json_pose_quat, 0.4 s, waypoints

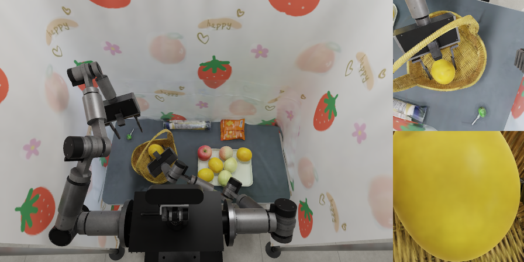R 420 151 47, 70 35 -62, 60 -76 24, 85. L 365 218 392, -32 -19 -93, -27 96 -10, 92. Camera -94 -43 1296, 46 -3 -89, -2 -100 2
{"right": {"position": [0.420, 0.151, 0.047], "rotation": [0.032, -0.833, -0.342, -0.434], "gripper": 0.085}, "left": {"position": [0.365, 0.218, 0.392], "rotation": [0.174, 0.127, -0.974, 0.073], "gripper": 0.092}}

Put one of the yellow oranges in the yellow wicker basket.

{"right": {"position": [0.420, 0.150, 0.046], "rotation": [0.032, -0.834, -0.342, -0.432], "gripper": 0.087}, "left": {"position": [0.366, 0.218, 0.392], "rotation": [0.173, 0.124, -0.974, 0.072]}}
